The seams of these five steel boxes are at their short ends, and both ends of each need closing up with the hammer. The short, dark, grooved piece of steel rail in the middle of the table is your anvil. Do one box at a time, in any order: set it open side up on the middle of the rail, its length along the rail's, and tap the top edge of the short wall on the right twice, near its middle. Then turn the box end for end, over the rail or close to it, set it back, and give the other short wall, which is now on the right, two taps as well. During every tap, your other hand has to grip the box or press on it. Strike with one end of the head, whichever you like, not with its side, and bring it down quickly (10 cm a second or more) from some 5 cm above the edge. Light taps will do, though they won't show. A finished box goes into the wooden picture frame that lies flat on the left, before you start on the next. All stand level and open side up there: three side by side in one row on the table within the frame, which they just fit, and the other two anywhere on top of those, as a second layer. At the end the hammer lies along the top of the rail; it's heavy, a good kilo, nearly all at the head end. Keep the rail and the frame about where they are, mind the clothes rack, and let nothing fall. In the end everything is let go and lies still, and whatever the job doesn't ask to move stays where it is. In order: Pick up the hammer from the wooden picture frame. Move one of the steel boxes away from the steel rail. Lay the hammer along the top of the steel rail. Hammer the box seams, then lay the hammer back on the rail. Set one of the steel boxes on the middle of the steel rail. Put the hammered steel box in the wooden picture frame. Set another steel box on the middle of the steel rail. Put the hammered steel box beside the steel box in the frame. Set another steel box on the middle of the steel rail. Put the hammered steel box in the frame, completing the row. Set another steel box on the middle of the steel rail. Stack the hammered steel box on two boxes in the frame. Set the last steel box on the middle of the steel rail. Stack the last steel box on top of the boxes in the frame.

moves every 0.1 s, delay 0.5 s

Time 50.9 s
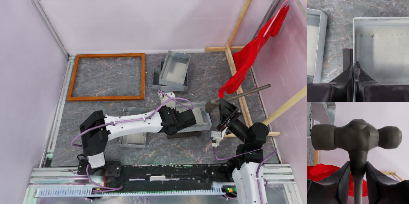C562 R569693351433505574493400499026 L513714344493570571599499511003

R492409487538496492490 L495509496497500504498
R492417486534496493490 L495509496497500503498
R492456490517495496490 L494509497497500504498
R494497496500496499490 L495509496497500504498
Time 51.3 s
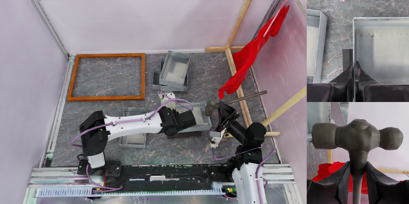C562 R570694351435505576492400500026 L513714344493570571599499511003

R494531498486496501490 L495509496497500503498
R494553499477496503490 L495509496497500503498
R494569496471496504490 L494509497497500503498
R494578493468496505490 L494509497497500504498
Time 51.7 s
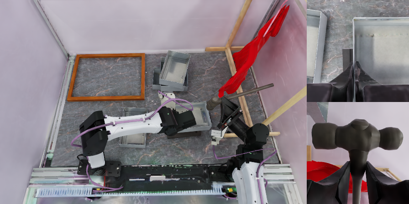C562 R569680351435492575489403481026 L513714344493570571599499510003

R494516494493496500490 L495509496497500504498
R494463496515496496490 L495509496497500503498
R496441493521497495490 L500497496497504503498
R499420490525498494490 L505484496496507502498
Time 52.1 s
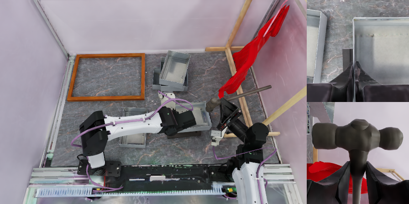C562 R569691351434503575492400497026 L513714344493570571599499510003

R500408486528499493490 L514470503497522500498
R500402482530500493490 L521456511498536498498
R496418480526499493490 L519457519499546496498
R493439481520497494490 L513459525502550495498
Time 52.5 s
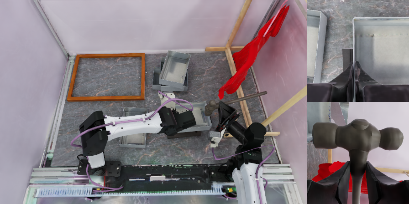C562 R570694351435506576492400501026 L513714344494570571599499510003

R493458486514496495490 L511466530504551493498
R494469490510497496490 L517471531506553493498
R495472491510497496490 L525476527505555492498
R495471491510497496490 L528478523505556491498
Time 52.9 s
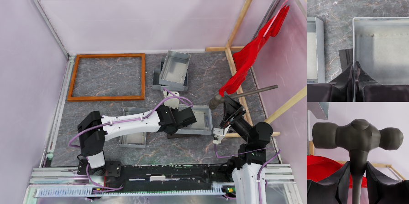C562 R572674349438493578488402482026 L515709346511574567598503482003

R495472491509497497490 L532477518505556490498
R495471491510498497490 L535478516505556489498
R495472491510498497490 L540482514505555489498
R497479494508499497490 L544482513505553487498
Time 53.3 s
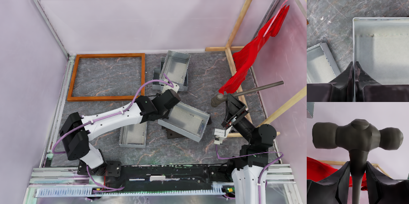C562 R571672348437492577488403480026 L512708355532576557585504448003

R498487496506499498490 L542482510505547485498
R499493498504500498490 L538482506505542485498
R500494499504500499490 L532487506503531487498
R501494499504501499490 L528494507501523489498
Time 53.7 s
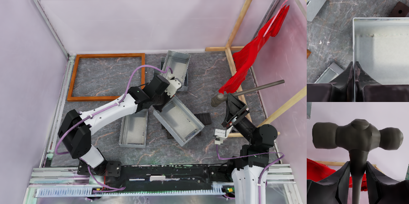C562 R571668347436490576487404477026 L514709361552577537555503416003

R501495500504501499490 L522500503497515492498
R501494499504501499490 L517505500495511494498
R501494499504501499490 L513506498496508496498
R501495499504501499490 L511506497496506497498
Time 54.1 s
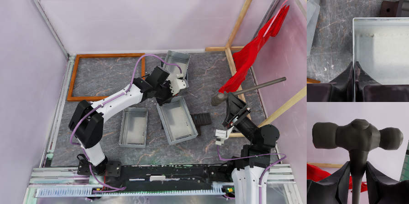C562 R570666346435489575487404475026 L521711366565574519523504403003

R501494499504501499490 L509504497497505497498
R501495500503501499490 L508503498497505497498
R501495500503501499490 L508503498497505497498
R501495500503501499490 L508503497497505497498
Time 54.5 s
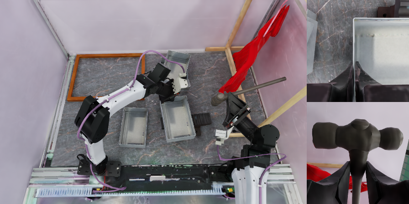C562 R570666346435489575487404475026 L524713368569572512515502401003

R501494499503501500490 L509503497497505497498
R501495499503501500490 L509503497497505497498
R501495499503501500490 L508502497498505498498
R501495500 L505501498499504498498
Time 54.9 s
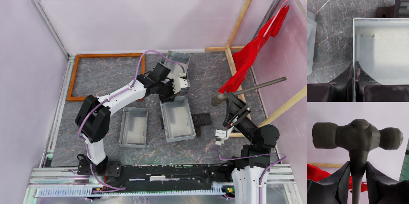C562 R570666346435489575486404474026 L524713368569571512515501401003

R501496500 L505501498499503499498
R500495500 L504501498499503499498
R500495499503500500490 L504501498499503499498
R499495499503499500490 L504501498499503499498
